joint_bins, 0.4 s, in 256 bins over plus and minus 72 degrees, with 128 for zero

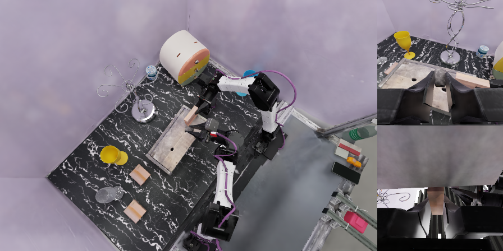R joints 2 119 78 -46 -87 100, 376 -119 189, -4 100 -7, -99 -3 11, 21. L joints -67 108 76 43 -87 9, 322 -17 278, 94 34 0, 34 -94 5, 22. Camera 207 161 1056, 16 -23 -96, -79 -62 1

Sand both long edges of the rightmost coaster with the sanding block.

128 127 127 129 128 129 0 128 127 128 125 128 126 0
